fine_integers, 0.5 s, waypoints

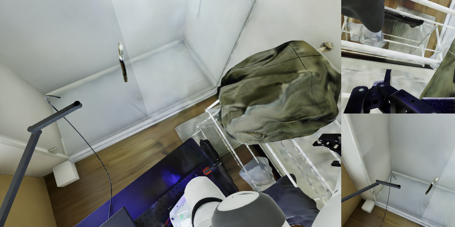R -95 -434 329, 21 0 -98, 98 7 21, 89. Camera 154 63 1000, 29 -23 -93, -62 -78 0
-9467,-43434,32915,20258,21817,2114,8860

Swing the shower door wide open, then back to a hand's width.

-1195,-40369,44871,15204,24178,1618,8860
